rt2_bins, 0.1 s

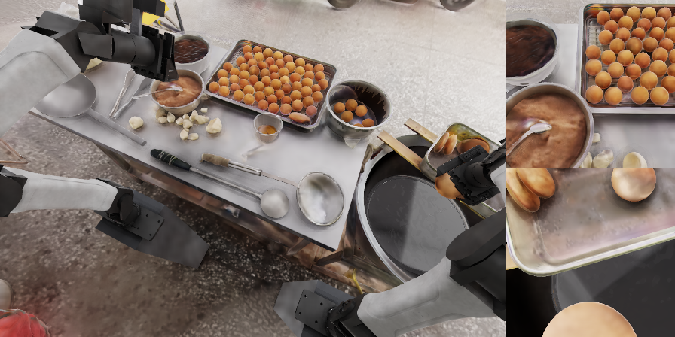R 444 -479 347, 47 -26 -84, -59 -80 -9, 66. L 330 312 524, 74 2 -67, 3 -100 -1, 42. Camera -13 -90 946, 41 19 -89, 42 -91 0

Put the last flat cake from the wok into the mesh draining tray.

0 146 117 131 119 118 135 39 128 128 128 128 128 128 111
